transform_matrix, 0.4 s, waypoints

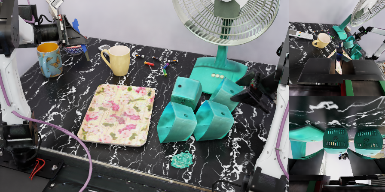R 423 -230 86, 9 61 -78, -99 10 -4, 86. L 404 304 200, 66 -75 -10, -59 -59 55, 11. Camera -475 -183 714, 76 23 -61, 30 -95 0
right matrix: -0.052 -0.994 0.091 0.423 -0.782 0.098 0.615 -0.230 -0.620 -0.039 -0.783 0.086; gripper: 0.086
left matrix: 0.469 -0.589 0.658 0.404 0.307 -0.589 -0.747 0.304 0.828 0.552 -0.095 0.200; gripper: 0.011

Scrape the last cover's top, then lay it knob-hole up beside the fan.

right matrix: -0.050 -0.994 0.098 0.424 -0.798 0.098 0.595 -0.237 -0.601 -0.049 -0.798 0.095
left matrix: 0.468 -0.596 0.653 0.405 0.300 -0.588 -0.751 0.304 0.831 0.548 -0.096 0.200; gripper: 0.000
